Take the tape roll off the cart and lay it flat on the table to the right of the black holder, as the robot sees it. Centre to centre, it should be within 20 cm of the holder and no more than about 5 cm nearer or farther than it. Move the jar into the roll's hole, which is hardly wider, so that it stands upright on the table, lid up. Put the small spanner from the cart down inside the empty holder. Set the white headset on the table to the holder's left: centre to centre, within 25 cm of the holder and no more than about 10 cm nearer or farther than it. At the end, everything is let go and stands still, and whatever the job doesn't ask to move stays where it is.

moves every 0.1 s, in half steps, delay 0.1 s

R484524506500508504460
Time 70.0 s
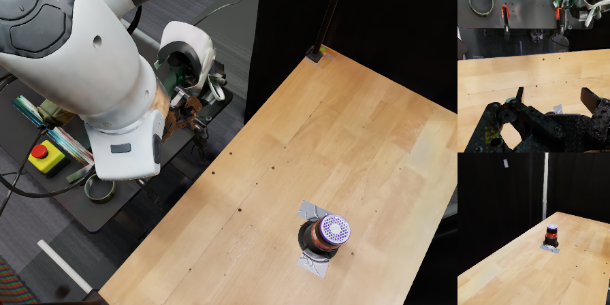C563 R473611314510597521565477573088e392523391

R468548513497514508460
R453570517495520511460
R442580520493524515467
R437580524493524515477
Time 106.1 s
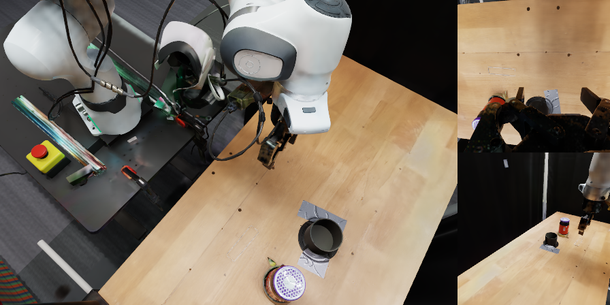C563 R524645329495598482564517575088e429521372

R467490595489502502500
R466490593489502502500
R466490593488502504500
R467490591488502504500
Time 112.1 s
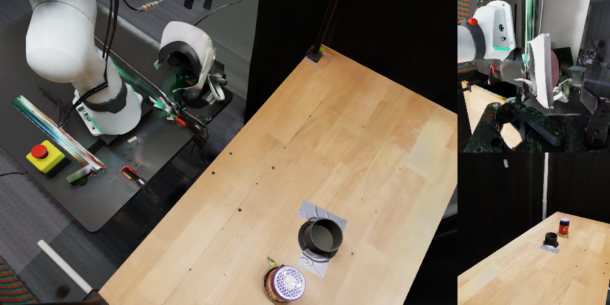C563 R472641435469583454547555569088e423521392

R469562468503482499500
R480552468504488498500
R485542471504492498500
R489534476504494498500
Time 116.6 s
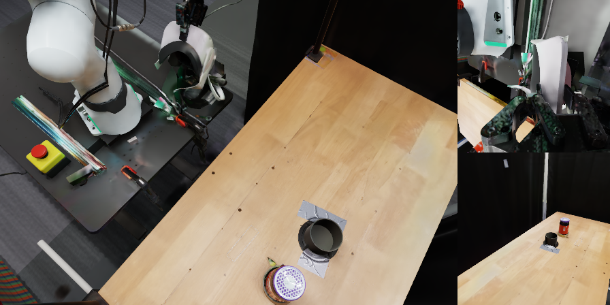C563 R466654428473584454541554574037e418520392

R499340497
R515334484494494498490
R527344472492488497490
R545394460488484500490
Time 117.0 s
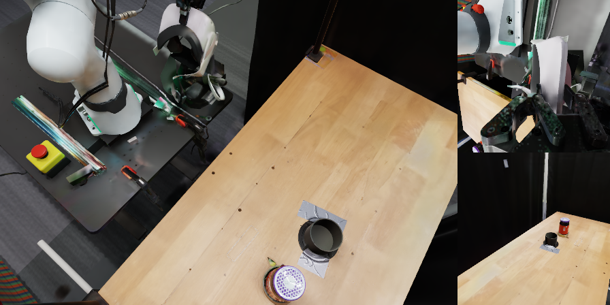C563 R470635427475585453540553575037e409520390

R559440450486480500490
R567472444483480501490
R573490442482480502490
R580498447483478504490
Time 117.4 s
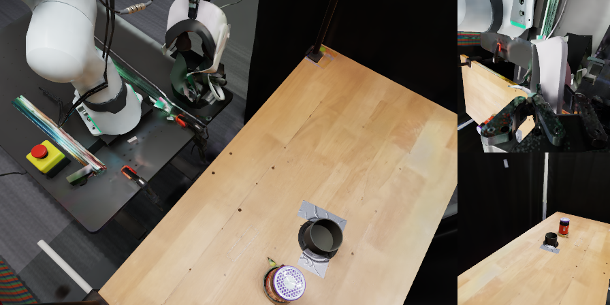C563 R477632420480583447534556576037e408520390

R582498451484478502490
R585498453484478502490
R588498452484478502490
R587496454484478502490
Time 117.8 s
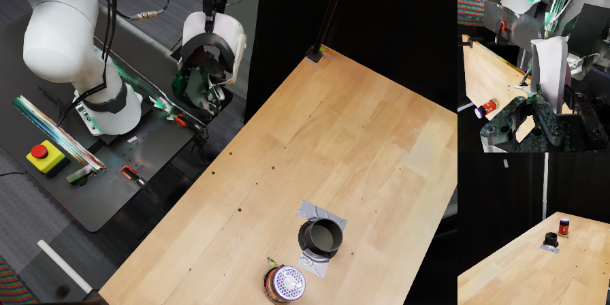C563 R489636412486580441525560576037e416520390

R588496452484478502490
R591496452484478502490
R588496452484478499490
R589496451484478499490
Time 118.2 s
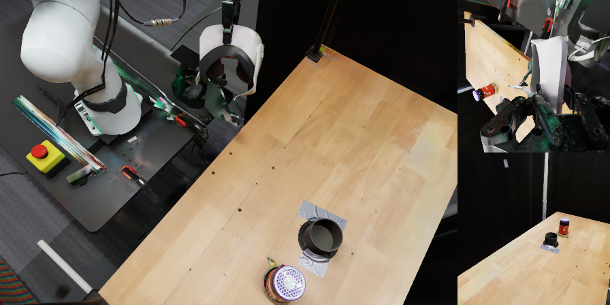C563 R500640404492577436516564575037e424521389

R590496449484476499490
R589496451484478499490
R590496449484476499490
R591496447482476498490
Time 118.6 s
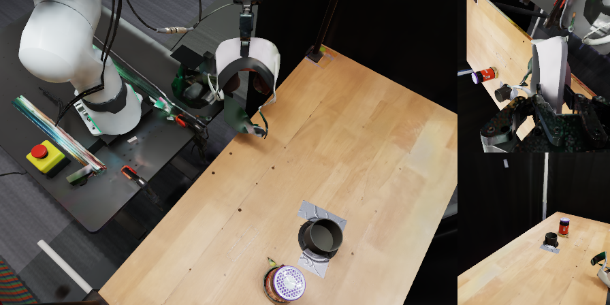C563 R511643397499573432507568573037e432522388

R591494447482478498490
R592496446483478496490
R595496445483476496490
R592494446483476496490
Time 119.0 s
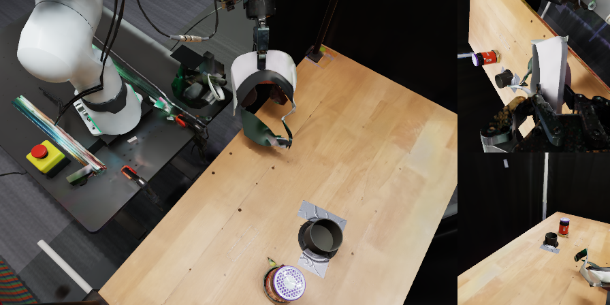C563 R523648387508570429498572570037e440524386

R594494444482476498490
R594496444481476497490
R594494444482476495490
R594496444482474495490
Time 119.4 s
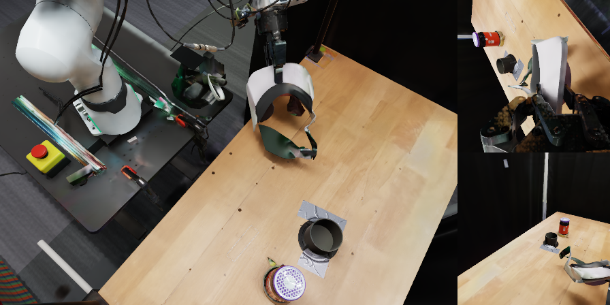C563 R532651380516566427491575566037e446526383

R595496442482474495490
R593494441482474495490
R596496440482474495490
R596496440480474494490
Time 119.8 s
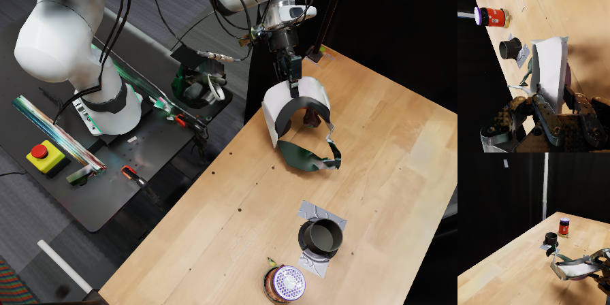C563 R543655371525562426482578560037e452529380

R595496442480474494490
R594498439483478494490
R594500439484482495490
R594498439485486493490
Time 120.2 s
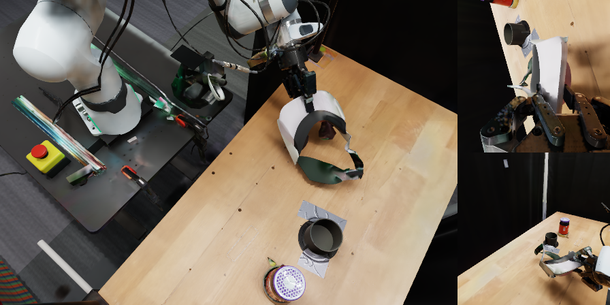C563 R553660361534558426475581553037e459533376

R595500438488490492490
R596504436490492493490
R595504438490494493490
R593508437490494493490
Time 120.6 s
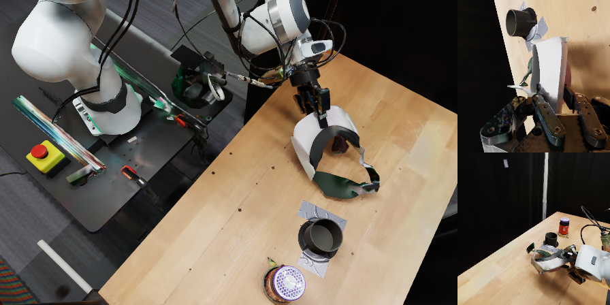C563 R562665352536558426474582551037e466538373

R592510438490494493490
R587510442491494492490
R575500458491496492490
R562502471491496492490
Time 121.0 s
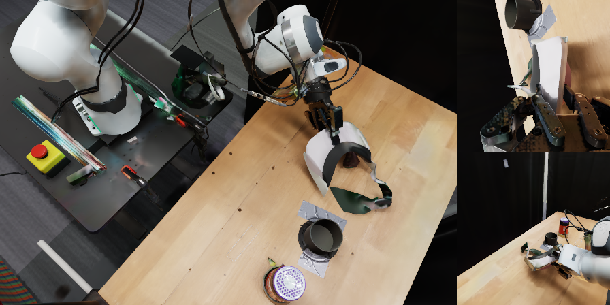C563 R569670344536558427473582551037e471543369

R551504483491496492490
R545504489491496492490
R543502489491496492490
R540496490489498491490
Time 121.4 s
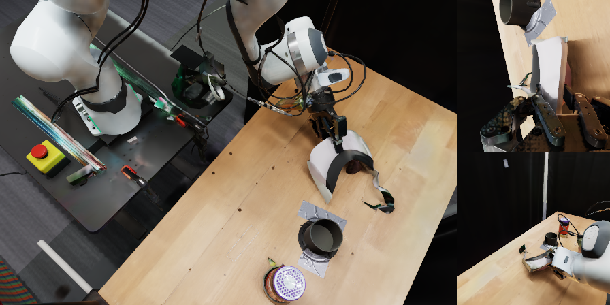C563 R572675342537557427472582550038e474547368

R536492492491498492490
R531496496491498492490
R528502497491498492490
R525508497493498493490
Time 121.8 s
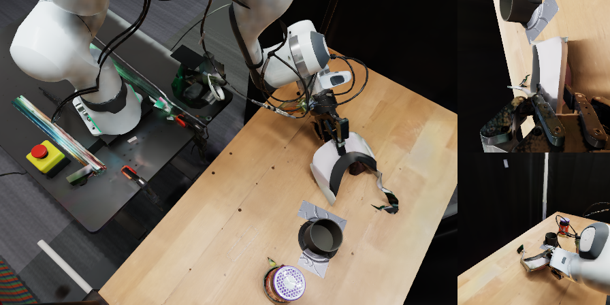C563 R573676341538557427473582549038e475548368

R524510499493500493490
R522512500493500493490
R521512501494500494529
R518512502494500494529
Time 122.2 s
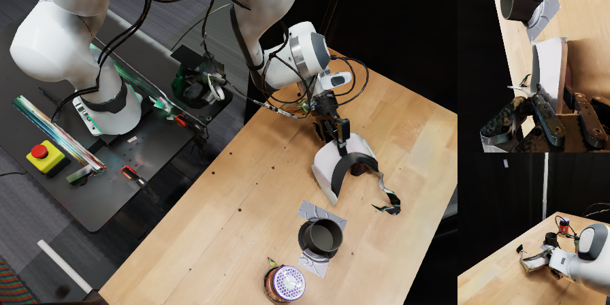C563 R574676341538556426473583549037e476549367

R518510502494500494529
R521502501495500492521
R522494500494500491512
R522490500494500491500
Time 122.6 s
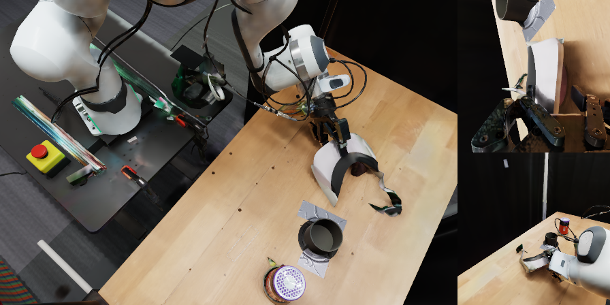C563 R574678341538556426472583549067e477550368

R519490500494500491500
R512494500494500494500
R504496500
hold
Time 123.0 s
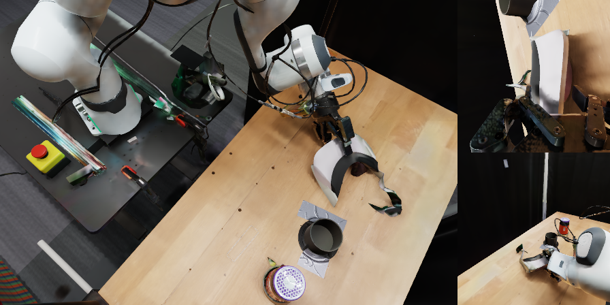C563 R576677342540553425475585547067e478551368

hold
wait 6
R489482521
R477464542
R465444561
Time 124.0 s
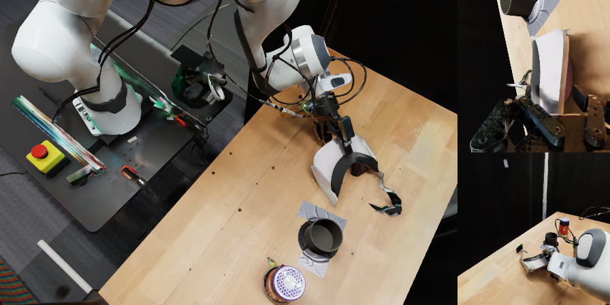C563 R576677343540553425475585546067e477550370

R453428569
R430430567506504506500
R410440558508506510500
R417456537508506510500
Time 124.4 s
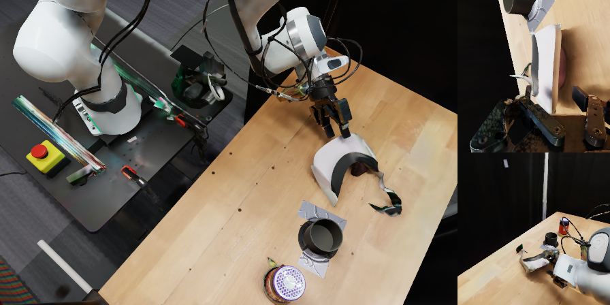C563 R571669354540555426476584549067e472545373

R407476526510506514500
R399494520515508517500
R390508522520508520500
R387512524524508522500
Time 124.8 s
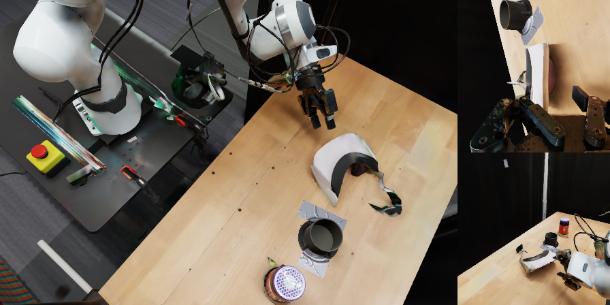C563 R560669357534560427475580554067e467539374

R385510523525508521500
R385508523525508521500
R387506524526508522500
R387506527527508520500
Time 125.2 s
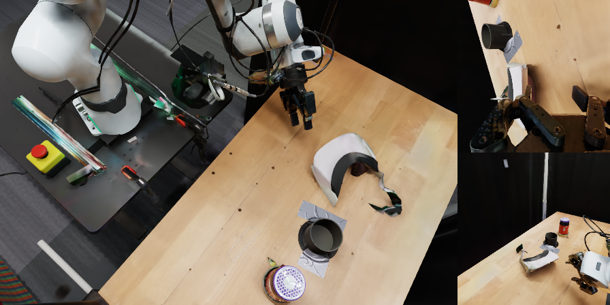C563 R546673360524570433471571564067e462535374

R389504528526508519500
R389502528526508519500
R389502531527508520500
R391500532527508520500
